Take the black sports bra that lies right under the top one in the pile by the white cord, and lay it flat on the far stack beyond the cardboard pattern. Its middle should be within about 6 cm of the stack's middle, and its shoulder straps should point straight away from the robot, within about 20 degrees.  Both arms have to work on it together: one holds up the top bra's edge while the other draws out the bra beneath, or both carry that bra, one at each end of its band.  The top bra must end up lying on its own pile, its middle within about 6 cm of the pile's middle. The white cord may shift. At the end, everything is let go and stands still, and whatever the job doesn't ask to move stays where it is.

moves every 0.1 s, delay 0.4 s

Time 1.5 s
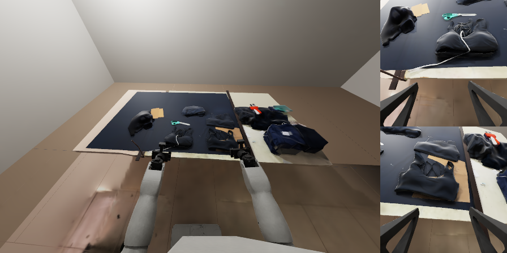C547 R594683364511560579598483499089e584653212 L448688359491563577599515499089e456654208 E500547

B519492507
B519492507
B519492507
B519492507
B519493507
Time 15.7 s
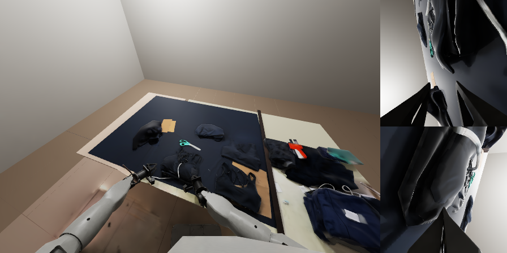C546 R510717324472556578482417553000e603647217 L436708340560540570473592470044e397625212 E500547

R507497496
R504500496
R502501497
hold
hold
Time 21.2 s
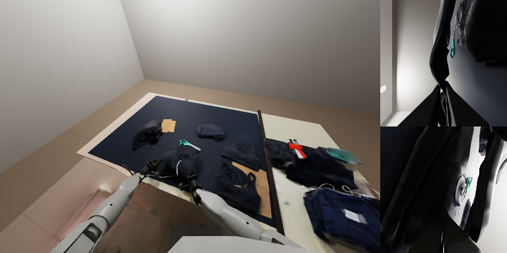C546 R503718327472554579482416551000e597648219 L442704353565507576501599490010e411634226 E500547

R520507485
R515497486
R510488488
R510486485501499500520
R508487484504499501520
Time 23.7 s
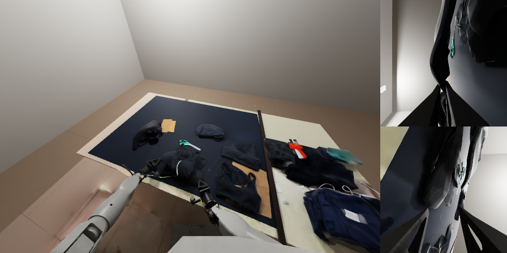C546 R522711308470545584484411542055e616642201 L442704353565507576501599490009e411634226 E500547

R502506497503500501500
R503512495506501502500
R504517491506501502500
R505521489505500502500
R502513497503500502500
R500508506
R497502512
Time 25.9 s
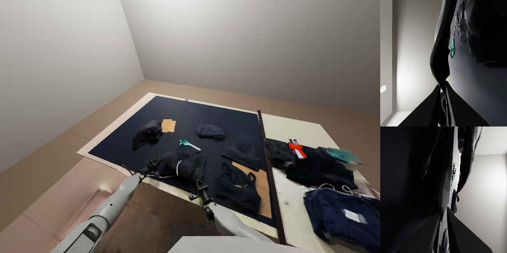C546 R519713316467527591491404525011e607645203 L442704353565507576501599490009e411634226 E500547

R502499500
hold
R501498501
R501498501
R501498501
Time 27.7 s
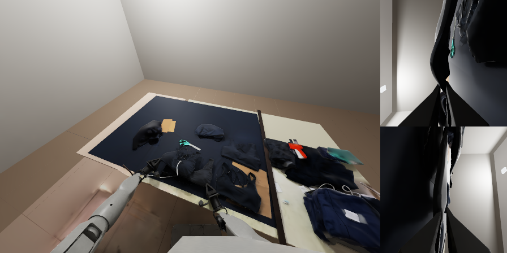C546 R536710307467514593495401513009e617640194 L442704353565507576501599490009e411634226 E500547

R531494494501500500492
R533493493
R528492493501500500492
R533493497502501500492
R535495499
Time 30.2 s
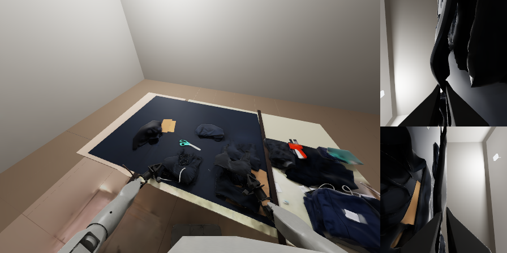C546 R609698320473505596498400505009e646621191 L445711345564513575493599488013e411635220 E500547

R529500517500501500492e496505507 L499508499494500506500
R531502519500502500492 L499509499492500507500
R532505521 L500505501493500506500
R530505523 L499506502493500506500
R526503523500502500492 L499505502495500505500
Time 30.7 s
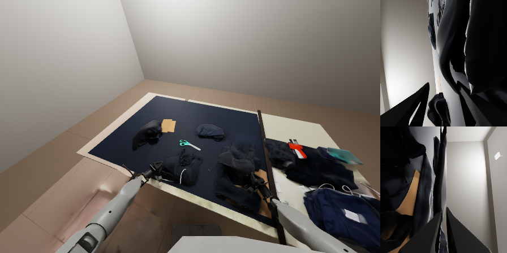C546 R620699325473505596499400505009e646621195 L447713346563526573483597480049e410634219 E500547

R523504525 L499505501495500505500
R520508524499501500492 L499505500495500505500
R515506522 L499504500497500503500
R511507518498500499492e489510515 L496502497
R508509513e488510511 L495502495
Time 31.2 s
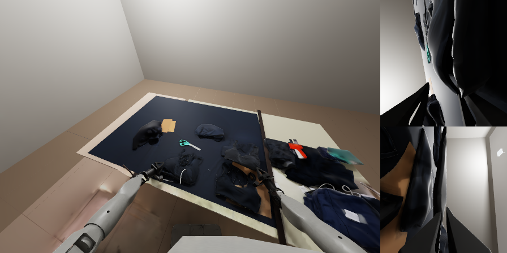C546 R634701334475506597498400506009e644624202 L447717346560540569474592469049e408633219 E500547

R504510510498501500492 L494503494
R503510508 L494503495
R502508506498500500492 L495503494
R501507504498500500492 L495502494
R501508502497500499492 L494501494
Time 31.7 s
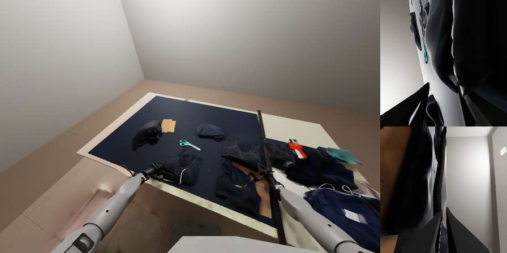C546 R641704343476508597498400508009e640628210 L447717346559544568471590467049e407633219 E500547

R501508502 L493502494
R501509501498500499492 L493502494
R500506501 L495502496
R499503501 L498502498
hold
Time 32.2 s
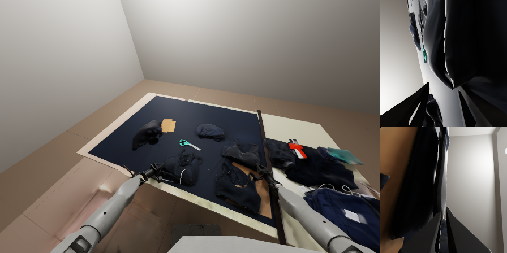C546 R641708345476512596497401511009e638629213 L445718344559544568471590467049e406632217 E500547

hold
hold
hold
hold
R500504499496500499524 L496500496
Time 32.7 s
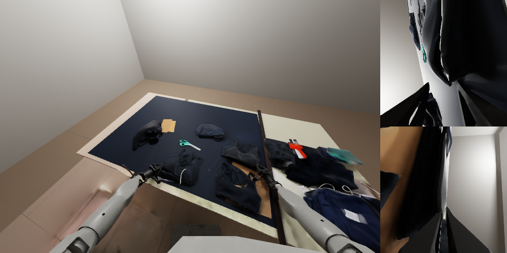C546 R641710345476513596497401513009e638629214 L444718343558545568471590466049e405632216 E500547

R500507499492500498524 L493500492
R502509498488501497519 L490499489
R502504500487501497500 L488499488
R504503495488500496500 L490495489
R505501490490500497500 L492491491
R507500483493500498500 L494484492499500501500
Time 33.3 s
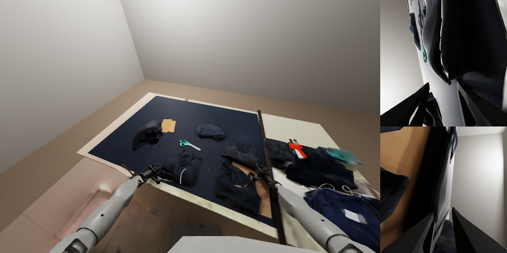C546 R640713345476521595495402521030e639629213 L443717341558544568471590466049e404631215 E500547

R508500479496500498500 L494480492498500502500
R508501475496500498500 L494475493
R508500475496500499500 L494474494
R507485477496500499518 L495475494
R508471480495500498518 L497476494
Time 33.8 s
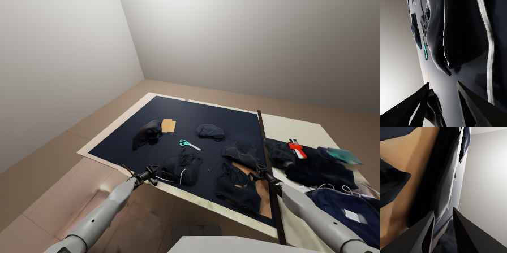C546 R641713342477537590492407536031e645624209 L440712337558545568471589466049e399627210 E500547

R506469486496499498511 L498484495
R506478490497499498500 L498492496
R503486493 L499497497
R501492494498500499500 L499498498
R500495493 L499499498
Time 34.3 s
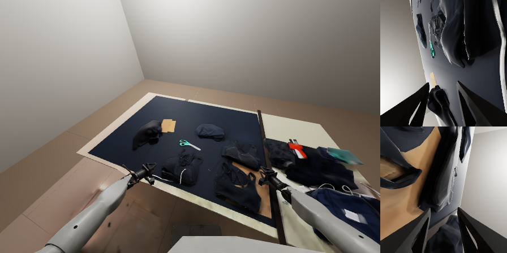C546 R643705333477542588491409542048e653615200 L438699336558546568470589465049e392621206 E500547

R501495495 L499497499
R501495495498501499500 L498497499
R503493497 L499498499
R503492498 L499499499
R502496497 L499499499
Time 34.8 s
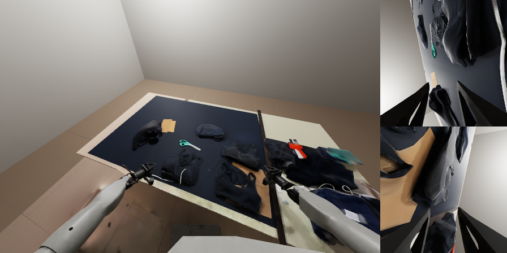C546 R645698331477544587490410543049e659607198 L437697335558546568470589465049e390619205 E500547

R502500497
R501502497
R501502498
R501502498
R501502498
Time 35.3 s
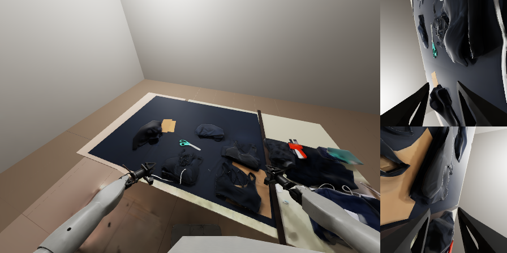C546 R645695331478545587489411544049e661604197 L437696335558546568470589465049e389618204 E500547

hold
hold
hold
hold
hold
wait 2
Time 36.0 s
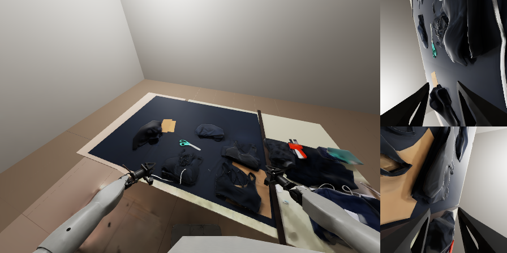C546 R645696330479546586489411545049e661604196 L437696335558546567470589465049e389618204 E500547

hold
hold
hold
hold
hold
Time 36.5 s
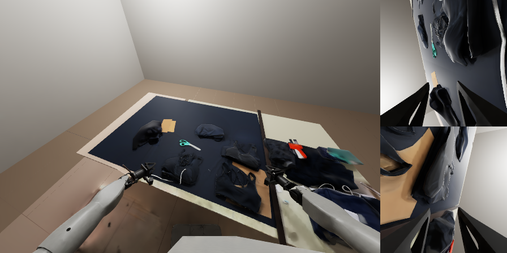C546 R645696330479546586489411545049e661604196 L437696335558546567470589465049e389618204 E500547

hold
hold
hold
hold
hold
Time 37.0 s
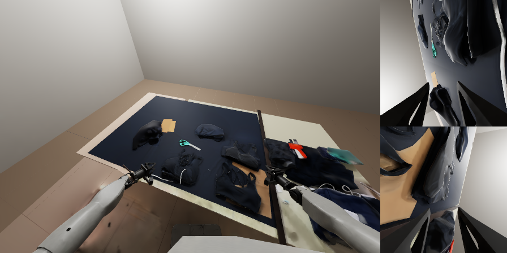C546 R645696330479546586489411545049e661604196 L437696335558546567470589465049e389618204 E500547

done
